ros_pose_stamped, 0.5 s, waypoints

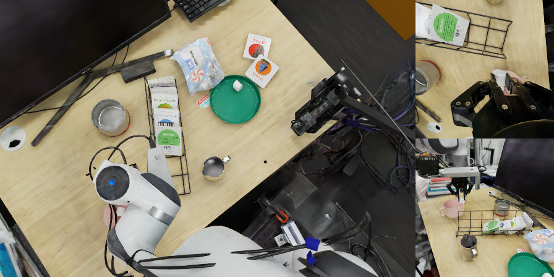R 502 132 166, 2 -1 -100, -89 46 -3, 25. Camera 327 44 1170, 14 -15 -98, -71 -71 1
pose: {position: {x: 0.5017, y: 0.1318, z: 0.1659}, orientation: {x: -0.522, y: 0.853, z: -0.011, w: 0.008}}
gripper: {position: 0.0253}

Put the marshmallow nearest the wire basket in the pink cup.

pose: {position: {x: 0.5057, y: 0.2035, z: 0.1411}, orientation: {x: -0.502, y: 0.865, z: -0.002, w: 0.000}}
